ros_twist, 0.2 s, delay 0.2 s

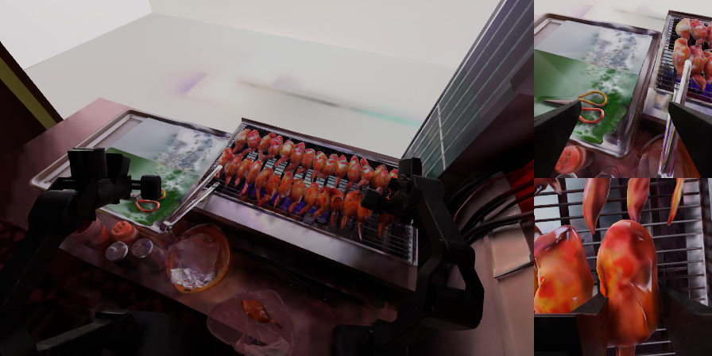R 369 -423 240, 28 -13 -95, -41 -91 1, 32. L 351 333 384, 77 -1 -64, -2 -100 -1, 86. Camera -46 -51 914, 63 3 -78, 6 -100 0

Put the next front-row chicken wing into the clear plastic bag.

right_twist: {linear: {x: 0.001, y: 0.000, z: 0.036}, angular: {x: -0.01, y: -0.01, z: 0.00}}
right_gripper: {position: 0.025}
left_twist: {linear: {x: 0.000, y: 0.000, z: 0.000}, angular: {x: 0.00, y: 0.00, z: 0.00}}
left_gripper: {position: 0.086}
